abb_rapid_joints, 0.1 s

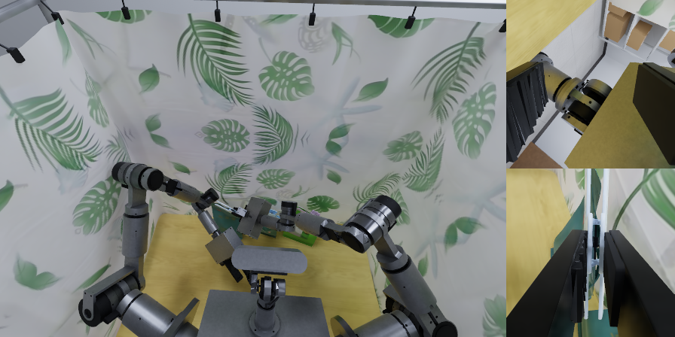R joints 73 106 99 83 -51 -15 24, 399 122 248, 49 64 -60, 87 -34 35, 11. L joints -82 74 85 -114 131 72 36, 154 70 241, -65 -63 -41, 2 -56 83, 58. Camera -109 22 1135, 65 4 -76, 7 -100 1
T_ROB_R: MoveAbsJ [73.2,105.8,99.4,83.1,-51.0,-15.3,24.3], vmax, fine, tool0;
T_ROB_R: g_MoveTo 11.1;
T_ROB_L: MoveAbsJ [-82.1,74.2,85.3,-114.0,130.8,71.6,36.2], vmax, fine, tool0;
T_ROB_L: g_MoveTo 58.1;

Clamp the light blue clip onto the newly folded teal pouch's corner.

T_ROB_R: MoveAbsJ [72.8,105.9,98.9,83.1,-50.7,-15.9,24.4], vmax, fine, tool0;
T_ROB_R: g_MoveTo 4.7;
T_ROB_L: g_MoveTo 57.6;
